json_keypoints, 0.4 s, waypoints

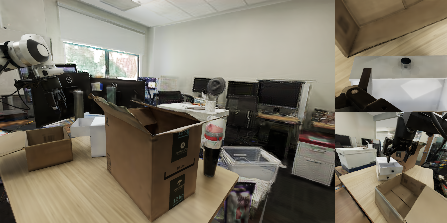R 472 263 213, 20 -17 -97, 63 78 -1, 88. Camera 140 -597 410, 80 56 -21, 58 -81 5
{"arm": {"points": [447.7, 283.3, 328.8, 437.8, 221.2, 213.2, 505.4, 305.5, 212.6]}}

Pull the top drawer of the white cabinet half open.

{"arm": {"points": [446.8, 281.0, 328.5, 438.0, 219.5, 212.7, 504.4, 303.4, 212.5]}}
